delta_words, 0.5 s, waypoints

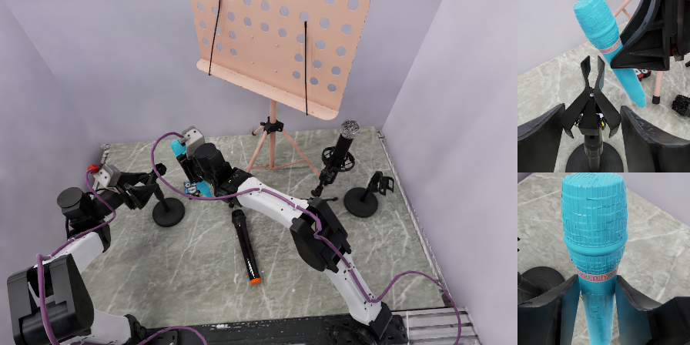R -227 734 543, -67 31 67, 71 0 71, 33. L -335 708 468, 64 0 77, 77 -1 -64, 53. Camera 924, -2 82 57, 100 2 0

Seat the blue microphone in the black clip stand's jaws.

R left 10 up 63 away 4 tipaway 11 ccw 3 tipleft 9 close 33 L left 2 up 2 near 3 tipaway 0 close 21
